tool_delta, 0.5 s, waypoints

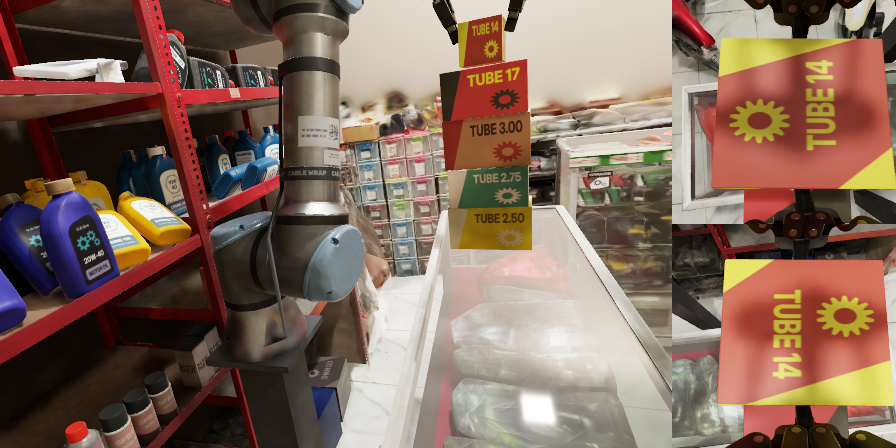R 409 -111 981, -29 95 14, 42 0 91, 0. L 301 -110 1030, 28 95 -14, -41 -1 -91, 0. Camera 405, -4 28 96, 99 15 0

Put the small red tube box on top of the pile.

R481499496500501500500 L481500497501501501501
